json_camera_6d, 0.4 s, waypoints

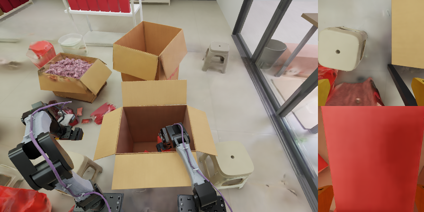R 51 334 1237, -8 47 88, 93 -29 23, 93. L -449 157 773, 2 49 87, 100 0 -3, 93. Camera 815, -1 -64 -77
{"right": {"position": [0.051, 0.334, 1.237], "rotation": [-0.361, -0.834, 0.416, 0.929, -0.285, 0.235], "gripper": 0.093}, "left": {"position": [-0.449, 0.157, 0.773], "rotation": [0.017, -0.874, 0.486, 1.000, 0.005, -0.026], "gripper": 0.093}}

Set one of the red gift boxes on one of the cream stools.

{"right": {"position": [0.048, 0.328, 1.249], "rotation": [-0.358, -0.850, 0.387, 0.930, -0.287, 0.231], "gripper": 0.088}, "left": {"position": [-0.449, 0.157, 0.773], "rotation": [0.015, -0.874, 0.485, 1.000, 0.004, -0.025], "gripper": 0.093}}
